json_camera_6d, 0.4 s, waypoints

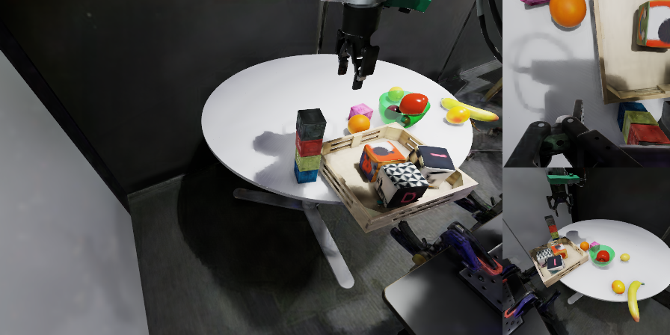R 244 -217 604, 11 69 72, 17 70 -70, 77. Camera 546, -8 -70 -71
{"arm": {"position": [0.244, -0.217, 0.604], "rotation": [0.979, -0.198, 0.041, 0.170, 0.698, -0.696], "gripper": 0.077}}

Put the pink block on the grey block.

{"arm": {"position": [0.353, -0.252, 0.754], "rotation": [0.938, -0.293, 0.185, 0.338, 0.653, -0.678], "gripper": 0.077}}
